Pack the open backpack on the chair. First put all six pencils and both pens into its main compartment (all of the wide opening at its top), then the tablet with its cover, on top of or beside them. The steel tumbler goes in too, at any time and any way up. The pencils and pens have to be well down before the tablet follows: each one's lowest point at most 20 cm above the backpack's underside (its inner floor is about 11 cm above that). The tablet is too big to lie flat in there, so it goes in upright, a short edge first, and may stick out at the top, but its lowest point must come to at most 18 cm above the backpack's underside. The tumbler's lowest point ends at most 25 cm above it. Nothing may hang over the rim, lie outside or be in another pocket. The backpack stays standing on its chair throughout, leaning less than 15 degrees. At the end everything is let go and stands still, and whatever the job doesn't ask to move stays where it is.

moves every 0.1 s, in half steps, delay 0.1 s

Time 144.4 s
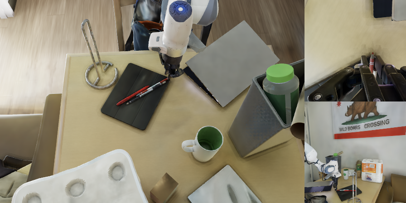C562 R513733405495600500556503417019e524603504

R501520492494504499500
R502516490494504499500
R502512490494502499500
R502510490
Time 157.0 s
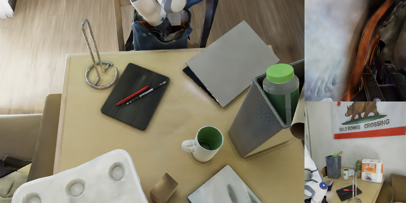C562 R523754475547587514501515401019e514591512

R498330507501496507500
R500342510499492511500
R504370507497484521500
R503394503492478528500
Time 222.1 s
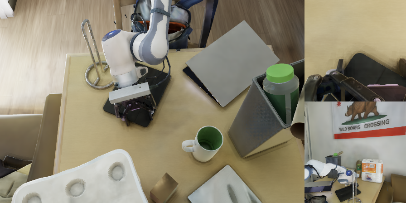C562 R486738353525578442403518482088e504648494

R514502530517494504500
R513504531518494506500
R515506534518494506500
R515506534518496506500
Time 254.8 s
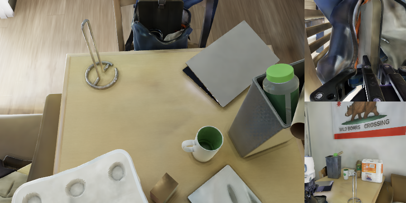C562 R507710476500600498496498400013e510563559

R499562514
R497552513
R498542510
R499536508
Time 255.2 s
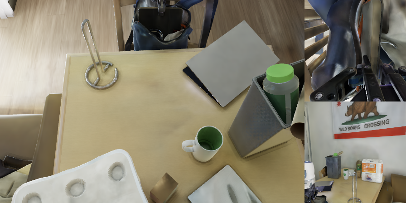C562 R507720477500600498496498400013e513565549

R499534508
R500530510
R498526510
R496524511
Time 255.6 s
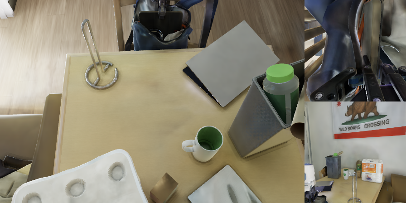C562 R507725476500600498496498400013e516568543

R492522512
R490522513
R487514513
R487508513
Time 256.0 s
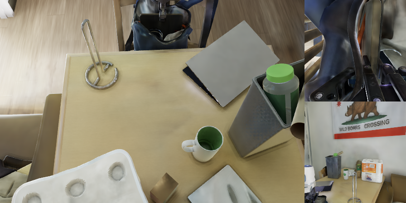C562 R508728476500600498497498400013e517569540

R490502513
R490502516
R490502516
R492502515
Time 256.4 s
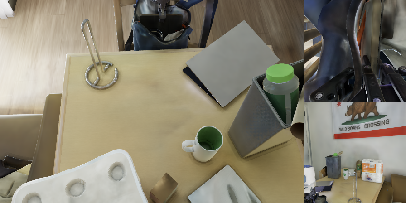C562 R508729476500600498497498400013e517570539

R493502516
R497502515
R500502516
R501502514
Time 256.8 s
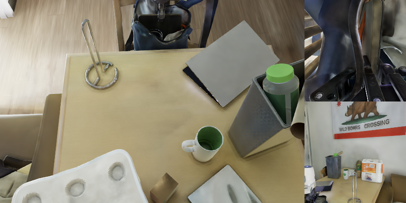C562 R506729476500600497498497400013e517570539

R502502512
R503502510
R504502507
R502502506
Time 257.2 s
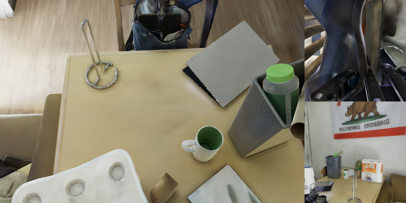C562 R506729477500600496498496400013e517569539

R502502506
R503502503
R503502503
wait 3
R501502502503502500516
R501502502503502500517
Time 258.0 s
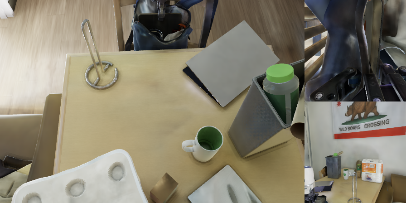C562 R507729478500600497498497400013e517569540

R500502500501502502516
R498498491498502501508
R497498490
R497498490
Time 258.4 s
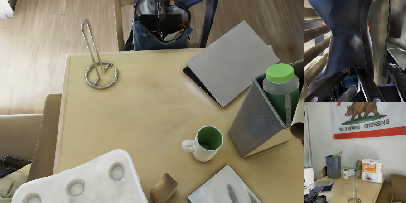C562 R507729479500600499498499400030e517569540

R497498490
R498498491
R499500493
R501500494
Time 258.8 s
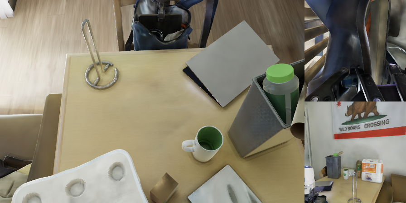C562 R507729478500600498497498400030e517569540

hold
R500502490
R499502483
R497486481
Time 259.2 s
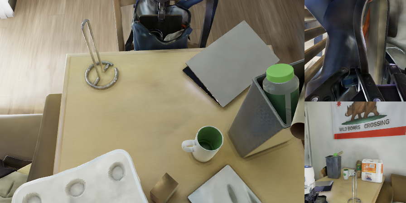C562 R507728477500600498496498400030e517569540

R497474481
R498452491
R502432499
R504398505502498499526
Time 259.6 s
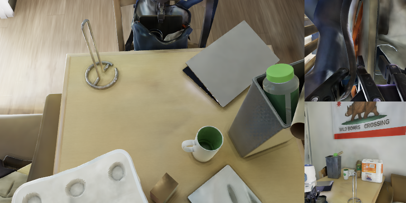C562 R506725474499600497497497400030e516568542

R506370508500498497526
R506346511502500496540
R507330512501500494540
R506372513499500496537
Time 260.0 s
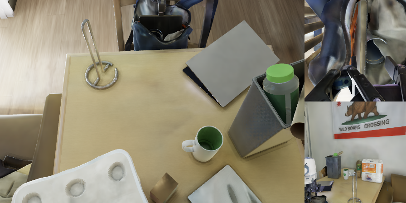C562 R506712473498600498498498400050e511564554

R500418516499500498529
R494464518500500500520
R491492518503500500511
R493504516
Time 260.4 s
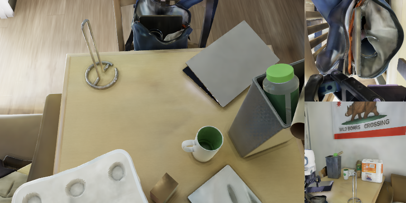C562 R508696473500600496497496400086e505562571

R492504515
R493502511
R495500507
hold
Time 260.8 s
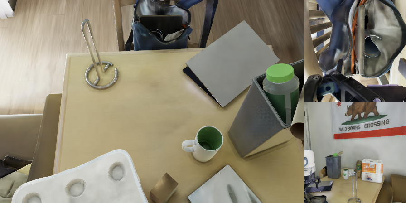C562 R507697475500600498496498400088e505562571

hold
hold
hold
hold
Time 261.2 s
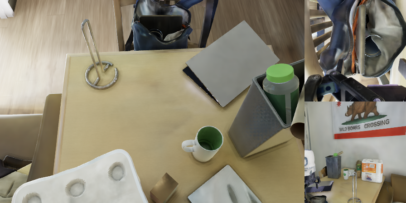C562 R507697475500600498497498400088e506562571

hold
hold
hold
hold
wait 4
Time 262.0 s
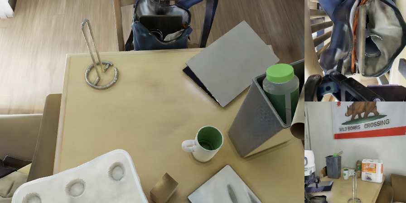C562 R507696475500600498497498400088e506562571

hold
hold
hold
hold
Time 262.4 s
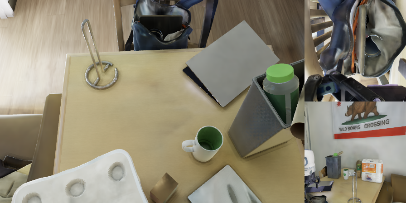C562 R507696475500600498497498400088e506562571

hold
hold
hold
hold
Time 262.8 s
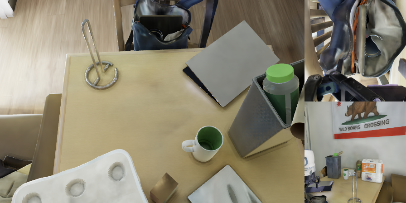C562 R507696475500600498497498400088e506562571

hold
hold
hold
hold
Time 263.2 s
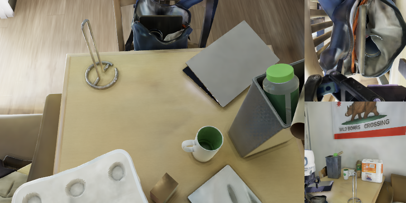C562 R507696475500600498497498400088e506562571

done
